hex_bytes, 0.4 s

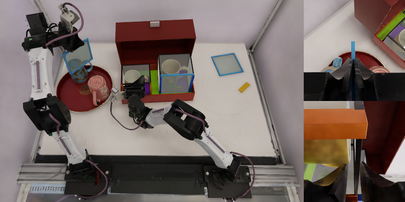R -62 852 599, -6 -2 100, 0 -100 -2, 22. L -315 668 671, 55 47 69, 76 7 -65, 6. Camera 981, -1 87 49, 100 1 0

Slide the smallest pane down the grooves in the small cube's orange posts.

7FB80056182D813912BDF800800800800800800FFF
